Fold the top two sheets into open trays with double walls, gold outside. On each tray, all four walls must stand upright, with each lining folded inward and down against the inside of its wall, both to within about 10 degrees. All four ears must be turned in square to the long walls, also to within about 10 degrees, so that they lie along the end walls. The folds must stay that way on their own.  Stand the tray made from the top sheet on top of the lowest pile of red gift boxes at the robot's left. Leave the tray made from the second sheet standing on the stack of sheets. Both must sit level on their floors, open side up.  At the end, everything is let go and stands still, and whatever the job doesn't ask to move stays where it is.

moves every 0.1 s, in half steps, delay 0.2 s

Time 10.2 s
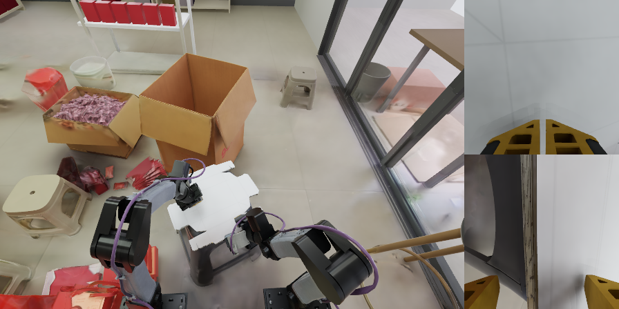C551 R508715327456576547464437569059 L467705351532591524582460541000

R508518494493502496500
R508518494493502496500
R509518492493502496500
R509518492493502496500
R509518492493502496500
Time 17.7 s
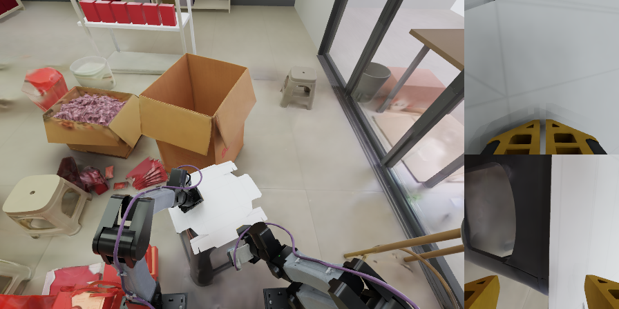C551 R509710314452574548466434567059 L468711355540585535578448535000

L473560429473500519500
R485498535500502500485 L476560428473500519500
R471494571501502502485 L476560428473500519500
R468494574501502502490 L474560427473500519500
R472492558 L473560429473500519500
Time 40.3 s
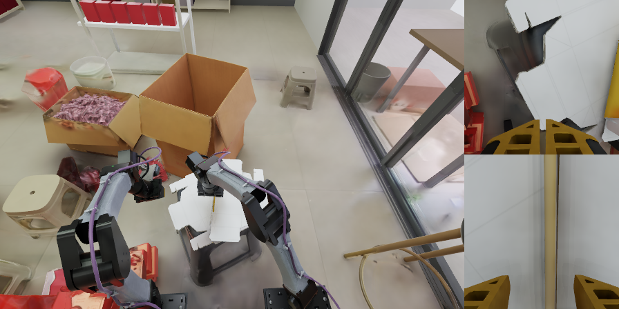C551 R480694359500597523600502493043 L435683347530591527594467505000

R491452489493490504500
R531486501491482522500 L490500505501492502500
R573502515494474542500 L481500509502486507500
R618518516490476547500 L530504503504482522500
R634516534495480551500 L578508496508480538500
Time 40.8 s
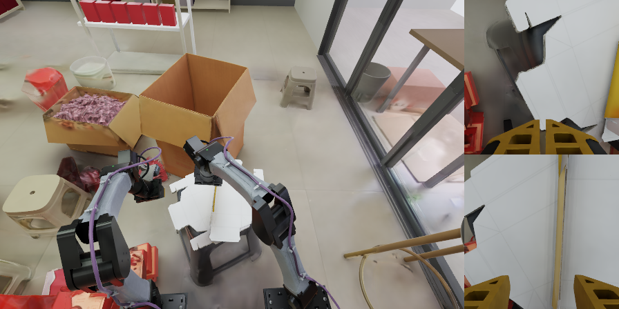C551 R483682358489597522599511499043 L435683347530591527594467506000

R618522531496478549500 L624510483508486544500
R606534515492474548500 L630496484512486543500
R606554502483476549500 L618498498514484544500
R609568491477478549500 L615510501512484543500
R616550511486482552500 L627512507514492538500
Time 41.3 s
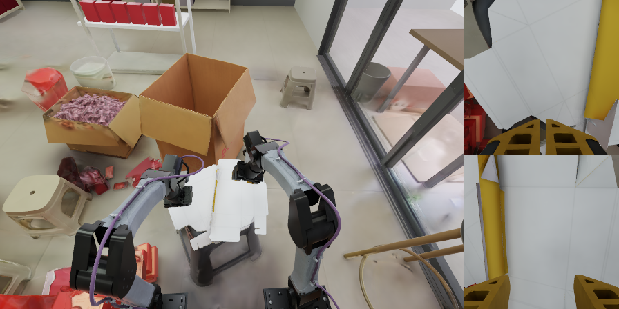C551 R515684364465592516593536498043 L464688340513597522599486500000

R615544528493484552500 L641508511516498532500
R590576519497490553500 L602530514518498518500
R567600507499494552500 L560554516517498505500
R528612490495496544500 L504572516513492504500
R503616489492498535500 L482578520511490505500
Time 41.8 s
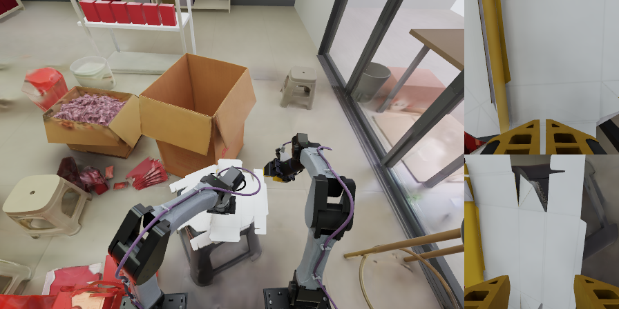C551 R544691371444581518582557497043 L494696336503597524599499489000

R478600483489496522500 L479550521510492503500
R467584478486496512500 L478520525510492501500
R471564479486496511500 L481500528513492500500
R475554480486498511500 L482496524510492501500
R483552478486500511500 L484496518508494500500
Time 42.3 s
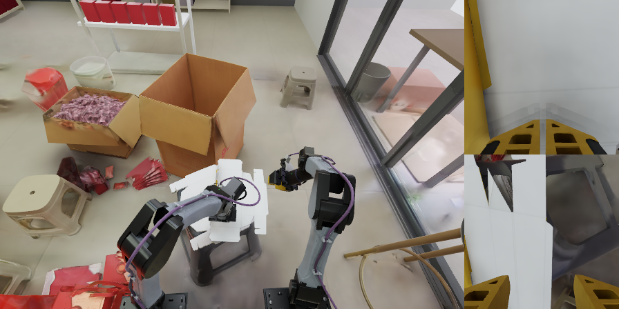C551 R544703370438577516578563497043 L492706336502597523600500491000

R488550478484502512500 L485496516508494502500
R488548476484500512500 L485496514508496502500
R488546478484500512500 L483496514508496502500
R490540478486500511500 L486496512508496502500
R492524485491500508500 L488494511508496502500
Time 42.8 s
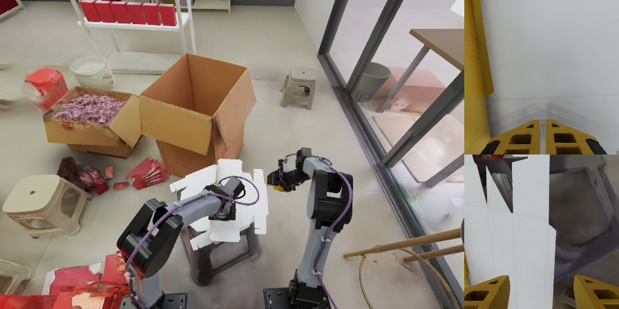C551 R543707370437577515577564496043 L492707337503597524600499492000

R495504494498500506500 L495490511506498502500
R497496503 L498490508
R499496502 L499490504
L499490504
L501492502
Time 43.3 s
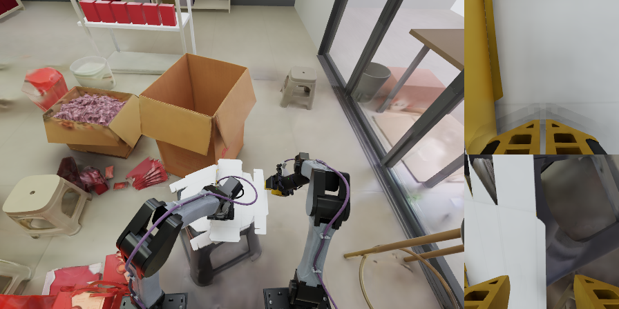C551 R542710368435575512575566494043 L490707338501597526600501493000

L501492502
L502492501
L502492501
L502496501
hold
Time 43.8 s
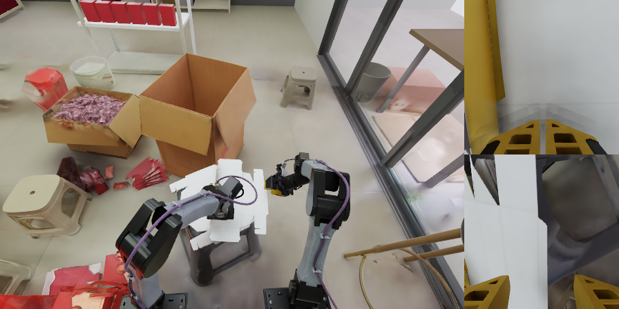C551 R541710368434575512574566494043 L490706338501596527600501493000

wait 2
R498502499 L507510511501506498500
R498502499498500499500 L514520523502514494500
R499502504500502500500 L514536523502510492500
R502502509500506500500 L513554519502506492500
R490488520505510497500 L512572495497506495500
R477474529509514497500 L504586472492506498500
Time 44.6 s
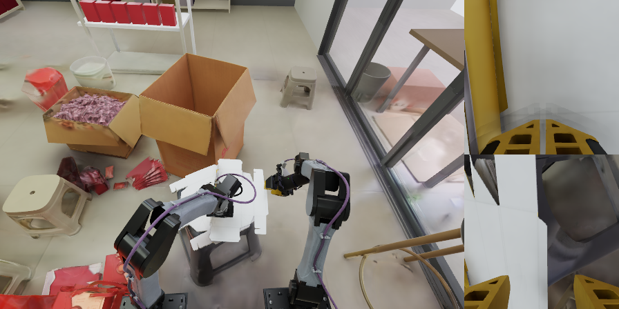C551 R541710368434575512574566494043 L491706342504595531600498492000

R463476520507510496500 L497566453494506498500
R454472513506504493500 L498540445497506495500
R467460511506500493500 L495534448494504498500
R486452511506500493500 L496534451489506503500
R509444513509502492493 L496536457486504506500
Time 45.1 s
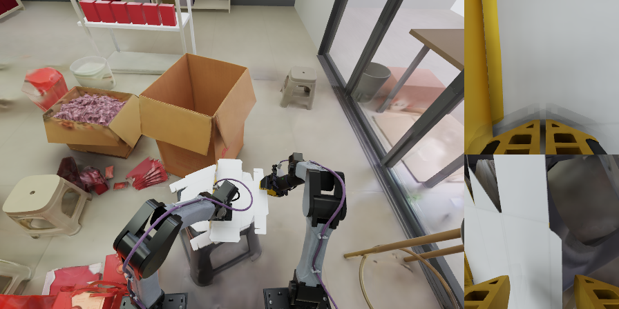C551 R534711368434574512574567491043 L490711340507593536599496491000

R518434518511504491493 L496536459484504506500
R512420514508506488488 L496536459484504506500
R503412509505506485491 L496536459484504506500
R502416507501508475485 L496536459484504506500
R503424505498512466489 L495534461484504504500
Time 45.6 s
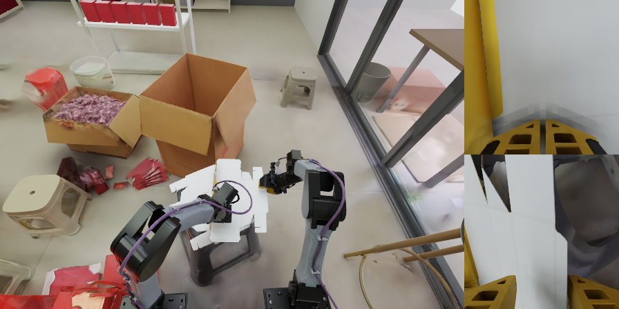C551 R535706369436576514575565491029 L490711339507593536599496491000

R487442502497508470495 L489538466484502504500
R479456502497504476500 L487542467484500506500
R475466501499502483500 L485544466481500507500
R477472499500502485500 L483548466481500507500
R481472501500502487500 L481550467481500509500
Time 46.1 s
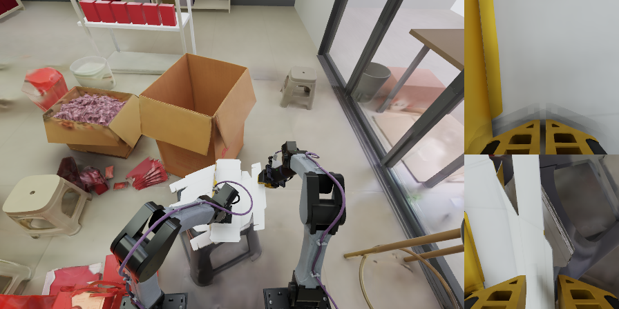C551 R531700370446583513583555490019 L490711339507593537599497490000

R487472502502502488500 L479552467481498509500
R488470505503502489500 L479554467481498509500
R486472504503500490500 L476554468480498511500
R486472506503500490500 L474556467480498511500
R489470507503502490500 L474558467480498511500
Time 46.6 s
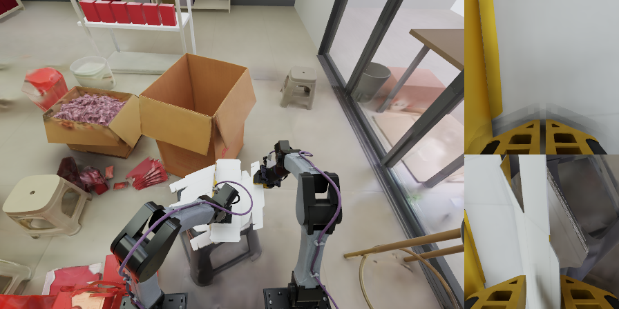C551 R527700369448585510584553490019 L490711339507593537599497490000

R496474505503502490500 L474556467478498510500
R503476505502504492500 L477556466478498510500
R505478506502504492500 L477556466478498510500
R505478506502504492500 L477556466480498511500
R505478506502504492500 L477556466480498511500
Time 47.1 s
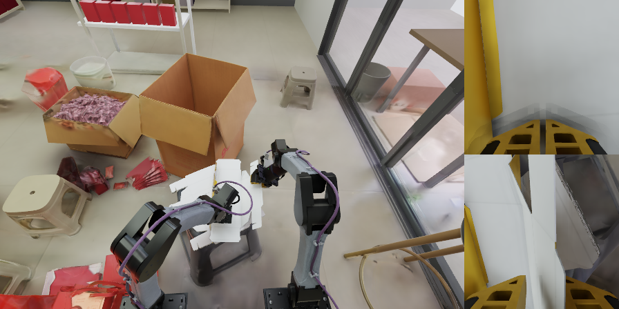C551 R525699370449585510585552491019 L490711339507593537599497490000

R505478506502502492500 L477556466480498511500
R503482503504502495500 L476556468478498510500
R504484501 L476556468478498510500
R502488501 L476556468478498510500
R500492500 L477556466480498511500
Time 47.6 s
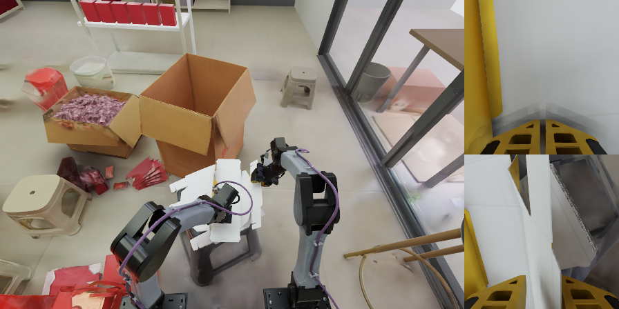C551 R526698370452587511586549490019 L490711339507593537599497490000

L477556466480498511500
L477556466480498511500
L474556467478498510500
R517522493494500484482 L477556466478498510500
R538542486487502467482 L477556466478498510500
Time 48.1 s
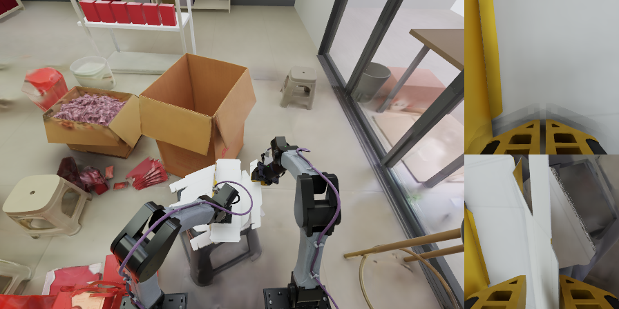C551 R526696371452587512587549490019 L490711339507593537599497490000

R538546484484504449494 L477556466480498511500
R539548480477510437500 L475556465478498510500
R542546479476512426500 L475556465478498510500
R544546480475514422500 L475556465478498510500
R549546477475514417499 L477556466478498510500
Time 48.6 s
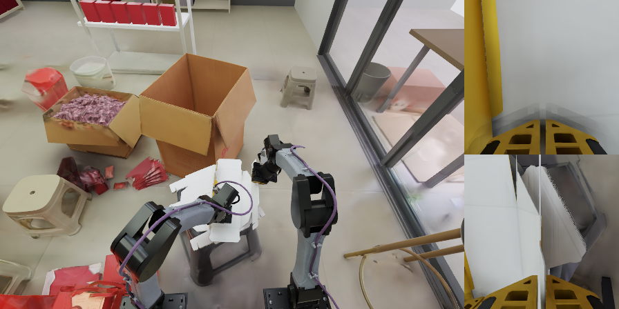C551 R525696370472595511595529493002 L490711339506593537600497491000

R553546476474514413499 L477556466478498510500
R556548473474512407499 L477556466478498510500
R559548472473512400499 L477556464478498510500
R551554478476510405499 L477556464478498510500
R541556483479508410499 L477556466478498510500
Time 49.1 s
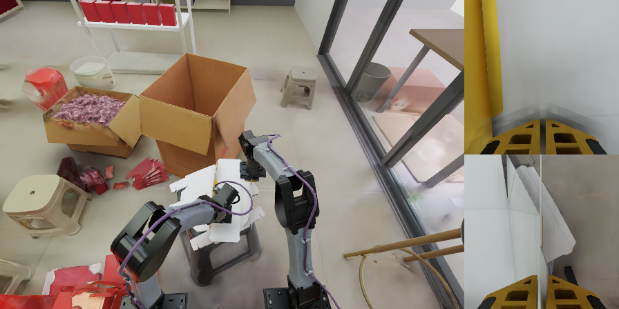C551 R521694371511599509599490493002 L490711339506593537600497491000

R530560490482506442527 L475556465478498510500
R520562497487506473527 L475556465478498510500
R528540498492506493518 L477556464478498510500
R530504498499506504500 L477556464478498510500
R530504498499506504500 L477556466478498510500
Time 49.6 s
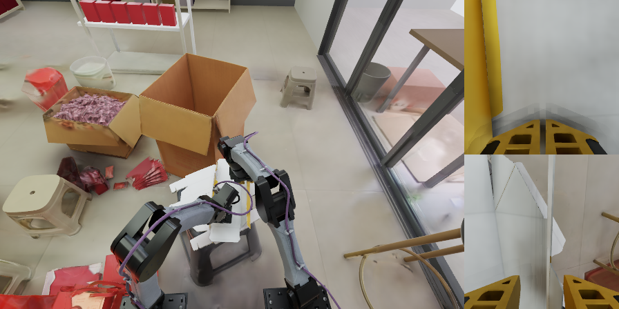C551 R519698371535593505593465494028 L490711339506593537600497491000

R520500502501504504500 L475556465478498510500
R508500509503502505500 L475556465478498510500
R505508506 L477556464478498510500
R505512504 L477556464478498510500
R507512504 L477556466478498510500
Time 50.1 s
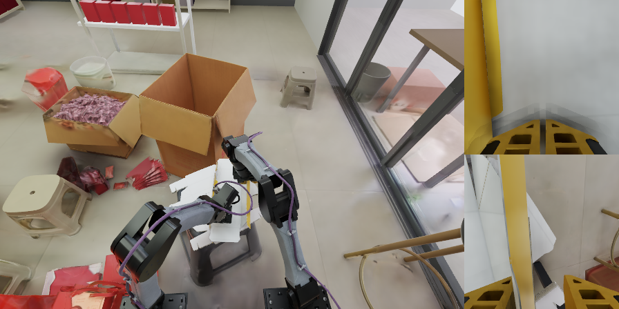C551 R522697370535594504594466492028 L490711339506593537600497491000

R507510504 L475556465478498510500
R507506504 L475556465478498510500
R503504503 L477556464478498510500
L477556464478500510500
L477556464478498510500
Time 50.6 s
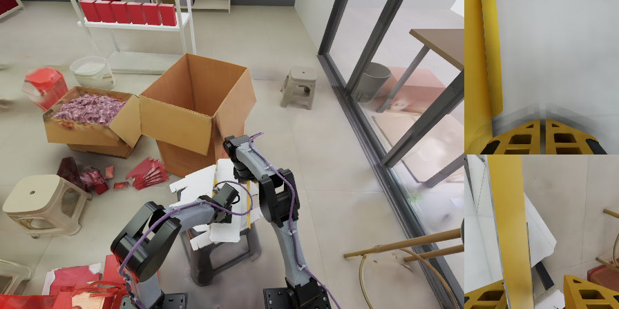C551 R523698371534594504594467491028 L490711339506593537600497491000

L475556465478498510500
L477556466478498510500
L475556465478498510500
L477556464478498510500
L477556464478498510500
R480502504503496520506 L477556464478498510500
R459500511506492542506 L475556465478498510500
R450494514509492555516 L475556465478498510500
R448478522511492560513 L475556465478498510500
R446466528516492572519 L477556464478498510500
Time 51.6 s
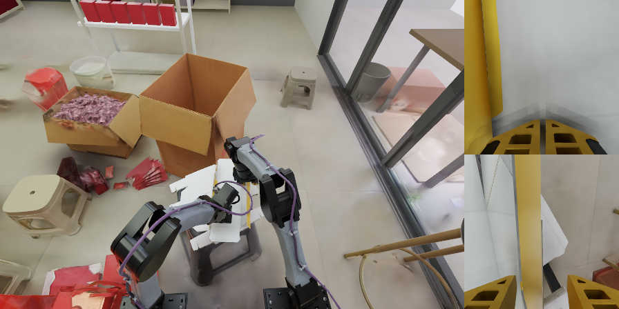C551 R520701369522598502597478494039 L490711339506593537600497491000

R444466525516492580513 L477556464478500510500
R454470522517492584523 L477556464478498510500
R461472526519492585516 L475556465478498510500
R470482524518492580520 L477556466478498510500
R476488524519492577513 L475556465478498510500
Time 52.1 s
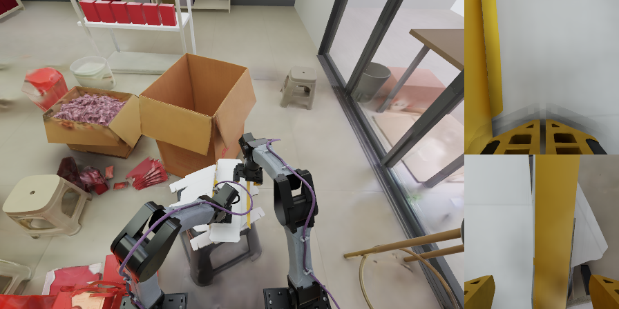C551 R516699370480598506598520493074 L490711339506593537600497491000

R480504519514494567507 L477556464478498510500
R483514514511496560500 L477556464478498510500
R482512511507500546500 L477556464478498510500
R483514507502502534500 L475556465478498510500
R466502511502502521494 L475556465478498510500
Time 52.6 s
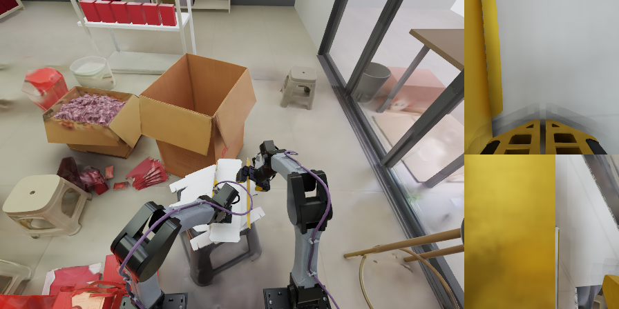C551 R518704369448585508584553490086 L490711339506593537600497491000

R451496510501502511494 L475556465478498510500
R456488508497504495500 L477556464478498510500
R461478505497504480500 L477556464478498510500
R464488508497504470500 L477556466478498510500
R470500510494506465500 L475556465478498510500
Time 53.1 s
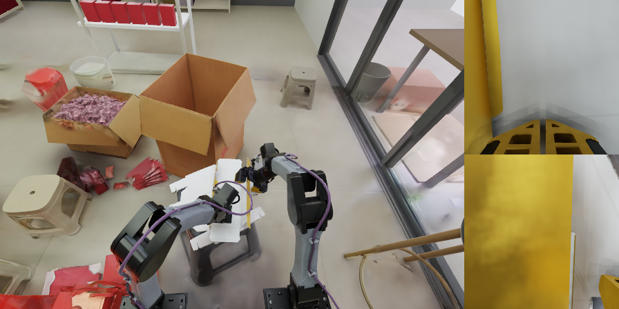C551 R512703370445583509583555490081 L490711339506593537600497491000

R469494507497502474500 L475556465478498510500
R466486509501500484500 L477556464478500510500
R477494508500500492500 L477556464478500510500
R485502508 L477556464478500510500
R489506507 L477556464478500510500
